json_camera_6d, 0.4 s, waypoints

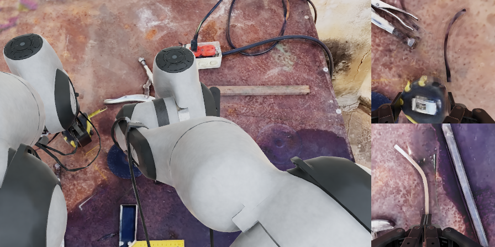R -15 43 1037, 2 45 89, -5 89 -45, 4. L -270 23 1023, 3 45 89, -63 -68 37, 68. Camera 968, 0 -46 -89
{"right": {"position": [-0.015, 0.043, 1.037], "rotation": [0.999, 0.033, -0.037, -0.046, 0.891, -0.453], "gripper": 0.004}, "left": {"position": [-0.270, 0.023, 1.023], "rotation": [-0.776, 0.571, -0.268, -0.630, -0.685, 0.366], "gripper": 0.068}}

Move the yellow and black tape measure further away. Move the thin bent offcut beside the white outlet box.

{"right": {"position": [0.030, 0.002, 1.035], "rotation": [0.966, 0.229, -0.119, -0.258, 0.854, -0.451], "gripper": 0.000}, "left": {"position": [-0.283, -0.025, 1.041], "rotation": [-0.785, 0.548, -0.289, -0.620, -0.695, 0.364], "gripper": 0.028}}
